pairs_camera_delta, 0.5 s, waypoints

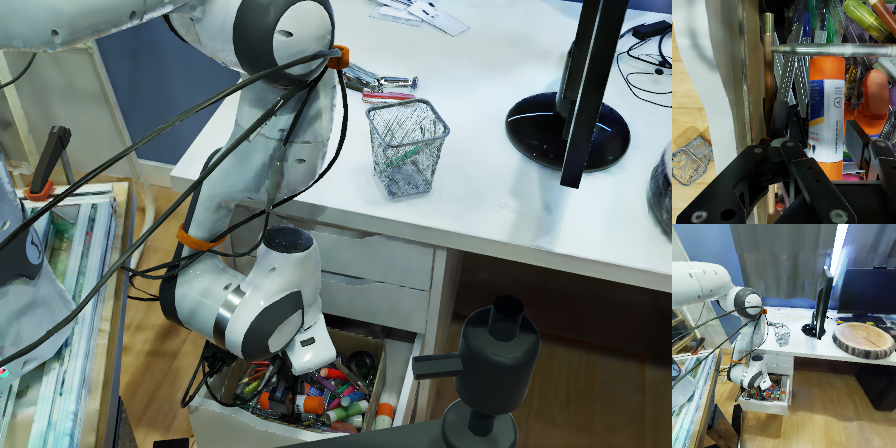R -67 281 1189, -1 77 64, 30 -61 73, 41. Camera 708, 0 -73 -68

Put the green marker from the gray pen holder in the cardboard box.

position x=-1 y=-22 z=-18 rotation rx=-0.3 ry=-0.1 rz=-0.1 grip=+1
